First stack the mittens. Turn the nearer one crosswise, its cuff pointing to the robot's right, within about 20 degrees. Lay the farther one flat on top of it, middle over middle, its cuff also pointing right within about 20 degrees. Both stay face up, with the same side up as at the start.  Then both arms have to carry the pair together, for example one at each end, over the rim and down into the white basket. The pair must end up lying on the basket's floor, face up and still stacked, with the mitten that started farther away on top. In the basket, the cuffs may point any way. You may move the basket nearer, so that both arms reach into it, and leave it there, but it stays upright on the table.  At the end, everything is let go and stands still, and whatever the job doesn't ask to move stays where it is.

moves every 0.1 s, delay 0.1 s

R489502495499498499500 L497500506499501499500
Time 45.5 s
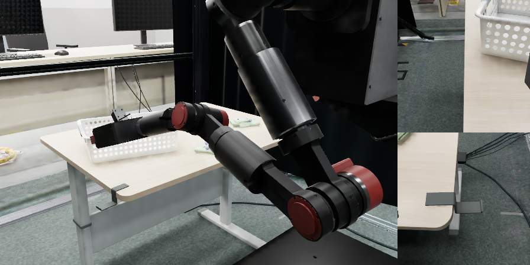C518 R613575578449563559575500566070e703556494 L445573459437536569574502567071e538562356

R480504491499496498500 L495501513497502498500
R465505484498493498500 L490500521496504497500
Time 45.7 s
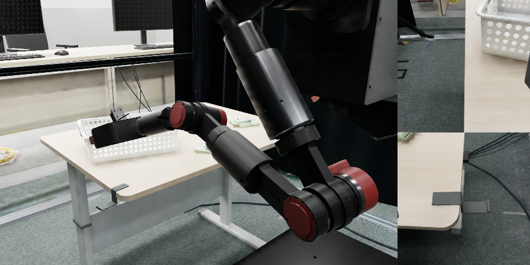C518 R608576575447564556573501568070e699559496 L443573461438538568574502567071e533564357

R455507479498491497500 L488500526495505495500
R449507477498490497500 L485499531494505495500
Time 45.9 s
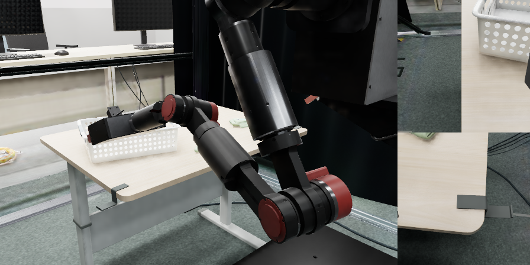C518 R598577570444566551568500574070e691563498 L441574466442543569577501564071e523566361

R447508476497490497500 L482499535493506495500
R447508476497490496500 L481499537492506495500
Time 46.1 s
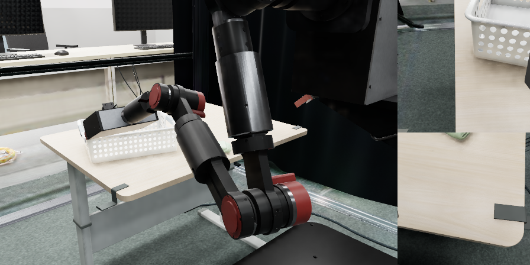C518 R586579563442568545562501579070e681568501 L437574473447549569579501561071e509568367

R447508477498490496500 L481499537492506495500
R447507477498490496500 L480498537492506495500
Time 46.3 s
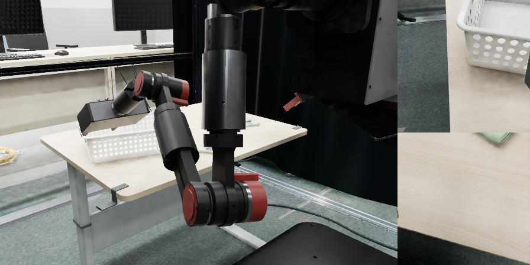C518 R578580559441570541557500582070e672570502 L434574479451554568581501558071e499567372

R447508476498490496500 L480498536492506495500
R447508476498490496500 L480498536492506496500
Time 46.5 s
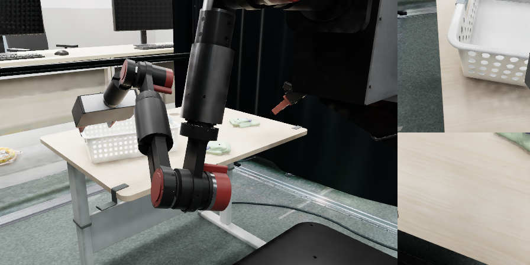C518 R563582552439572533548500588070e659571504 L428575489458561567584500554071e485564382

R447509476498490496500 L480498536492506496500
R447508476498490496500 L481498535491506496500
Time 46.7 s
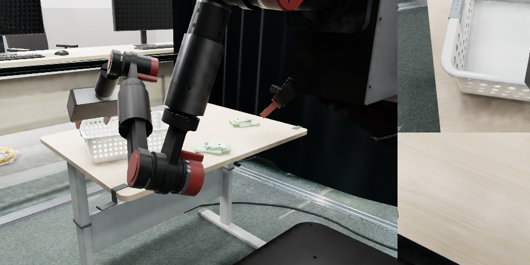C518 R552583546439574527541500591070e650571505 L424575496463566565587500550071e476559390

R447509476498490496500 L481498535491506496500
R447509476498490496500 L480498535492505496500
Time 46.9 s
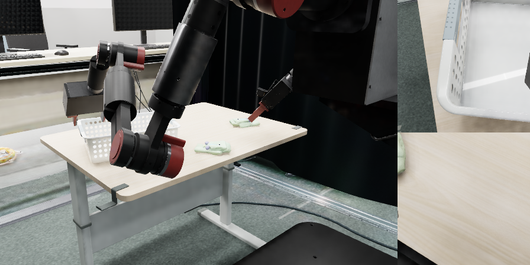C518 R543585541439576523535500594070e642570506 L421575502467571563588500547071e470555397

R447509477498491495500 L480498535492505496500
R449508478499491495500 L484498530493505497500
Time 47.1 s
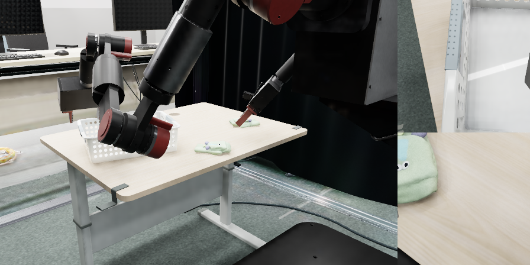C518 R532586535440578517528501596070e633567507 L416575509472576559590500543071e464548405

R451507478499491496500 L486497525494504498500
R464506484499493497500 L490499518495503498500
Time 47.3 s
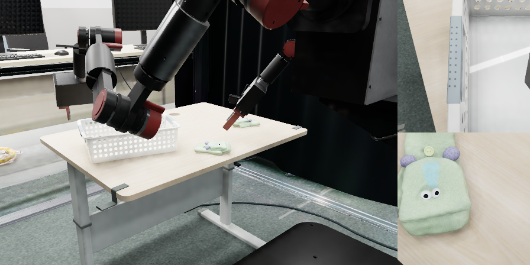C518 R521588529442580512521500598070e624564508 L413575514476579556592500540071e460542413

R476505490500495498500 L492497513496502499500
R489504497 L496499506
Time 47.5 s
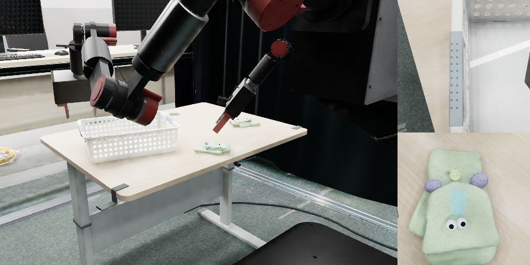C518 R513589525443581509515500599070e618560508 L411575519479582554593500538071e459537419

R499503501 L498499501
R503504503 L499501498
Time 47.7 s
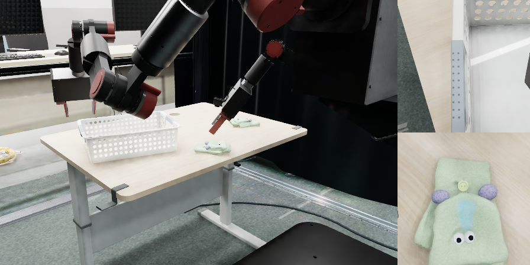C518 R512589524443581508514500599070e617560509 L410575519479582553593500537071e458535420

R503504503 L499501498
R503503502 L499501498
R503503502 L499501498
R502503502
R501502501
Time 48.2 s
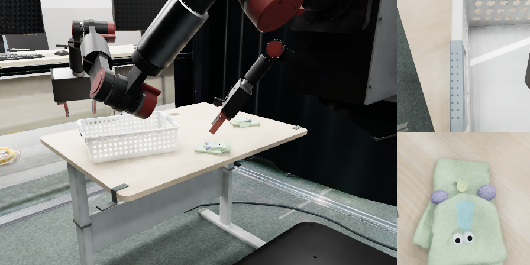C518 R512589525443581508514500599070e617560509 L411575519479582553593500537071e458535420

hold
hold
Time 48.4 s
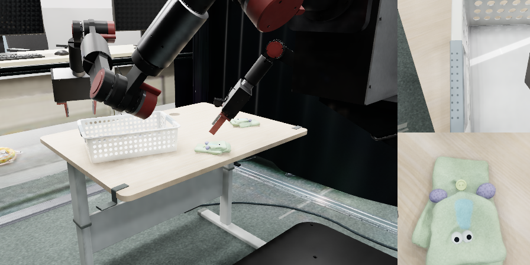C518 R512589525443582508514500599070e617560509 L411575519479582553593500537071e458535420

hold
R491506501 L500508499500500500484
R483512502500499500500 L499516498500499500484
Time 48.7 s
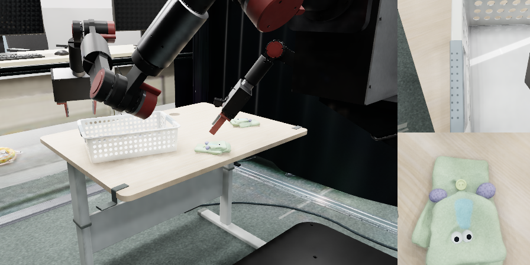C518 R511591525443582508514500599070e616559509 L411575520479581554593500537063e459536420

R477519503500498500500 L498523497500499500474
R474524502500497500500 L498528498500500500480
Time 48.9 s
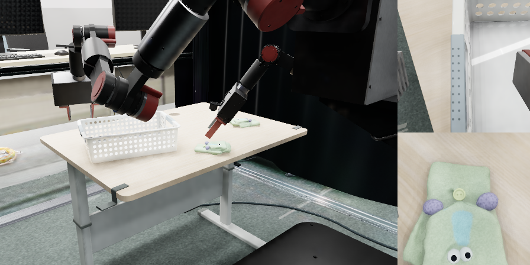C518 R506595525443582508513499599070e614558510 L410580519478582553592500538049e460537419

R483524501 L499527499500500500487
R492523501 L500523501500500500494
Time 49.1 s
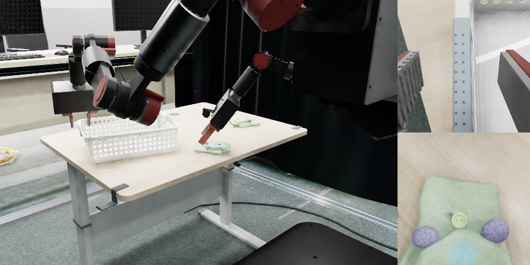C518 R503599526443582507512499599070e613557511 L410584518478582553593500538040e460539419

R496518501 L500518501
R498513500 L500515501
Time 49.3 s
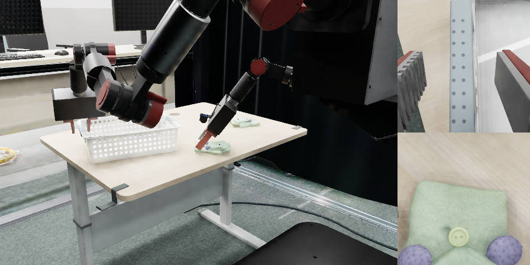C518 R501603526443582507512500599070e613557511 L409589519478582553593500538037e461540418

R499507500 L499508501
L500502501
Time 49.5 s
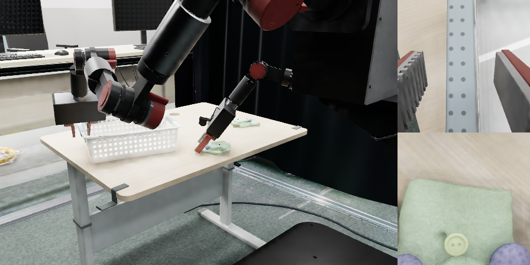C518 R501605526443582507512500599070e613557511 L409592519478582553593500538037e462541419

hold
hold
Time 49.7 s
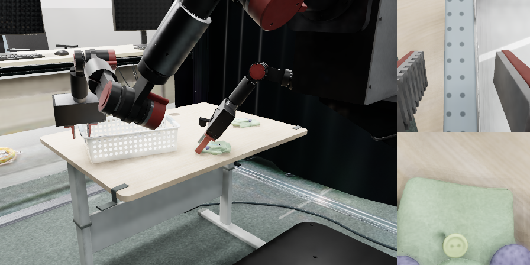C518 R501605526443582507512500599070e613557511 L409592519478582553593500538036e462541419

hold
R500485500
R500471500
R510466498
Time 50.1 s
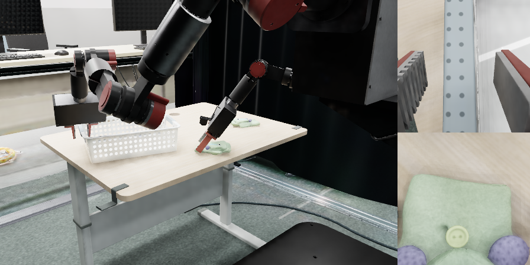C518 R501602526443582507511499599070e612557511 L409592519478582553593500538036e462541419

R522466497
R527480495
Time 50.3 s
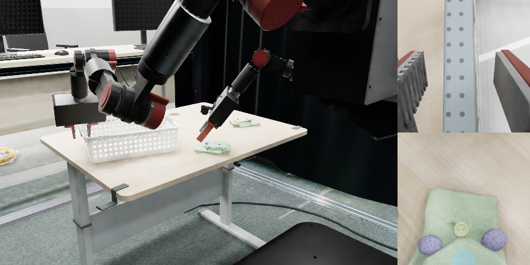C518 R503593525442581507511499599070e613557511 L409592519478582553593500538036e462541419

R528493495
R518501497
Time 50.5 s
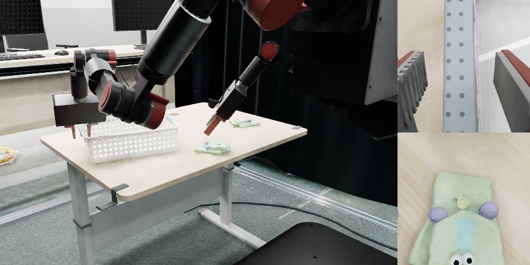C518 R511590525442581507511500599070e616559509 L409592519478582553593500538036e462541419

R505501499
hold
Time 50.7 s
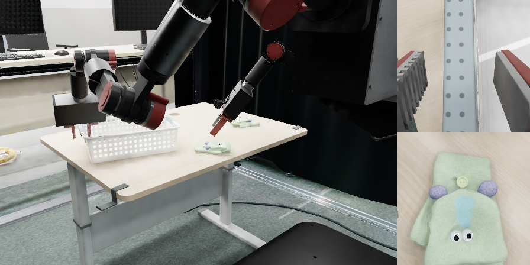C518 R512590524443582507512500599070e618560509 L409592519478582553593500538036e462541419

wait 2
R491505501
R482511502
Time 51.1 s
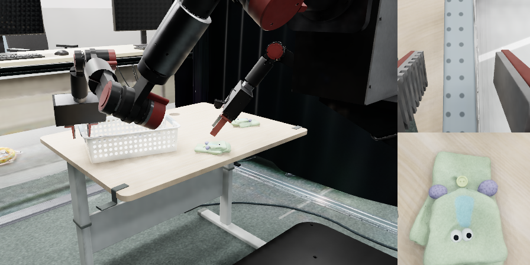C518 R511592524443582507511500599070e617560509 L409592519478582553593500538036e462541419

R476516503
R473521503
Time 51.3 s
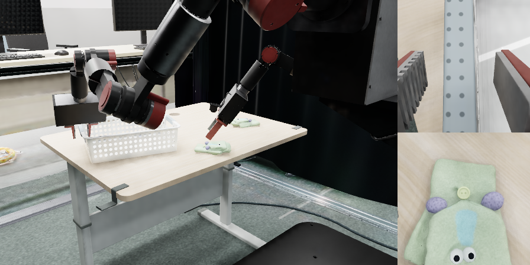C518 R506595525443582507511499599070e615558510 L409592519478582553593500538036e462541419

R482522502
R492522501
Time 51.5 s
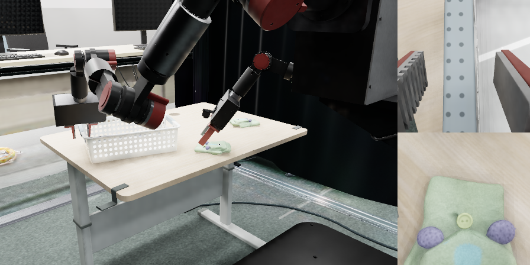C518 R502599525443582507511499599070e613557510 L409592519478582553593500538036e462541419

R496517501
R498513500
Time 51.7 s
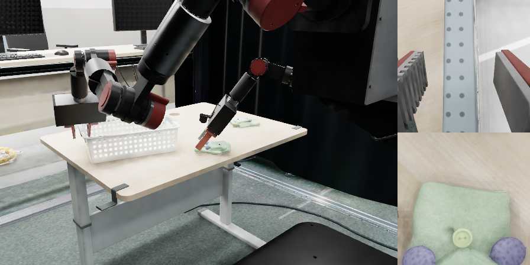C518 R501603525443582507511499599070e613557511 L409592519478582553593500538036e462541419

R499506500
hold
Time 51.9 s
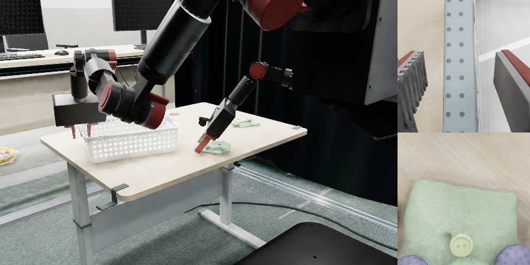C518 R500605525443582507511499599070e613557511 L409592519478582553593500538036e462541419

hold
hold
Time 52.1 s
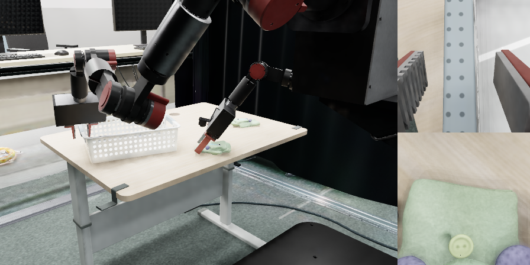C518 R500605525443582507511499599070e613557511 L409592519478582553593500538036e462541419

R500486500
R500472500
R510466499
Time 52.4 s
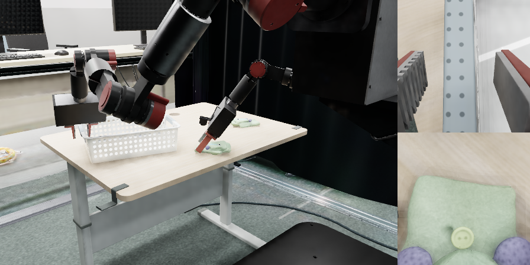C518 R501602525443582507511499599070e612557511 L409592519478582553593500538036e462541419

R521466497
R527480495
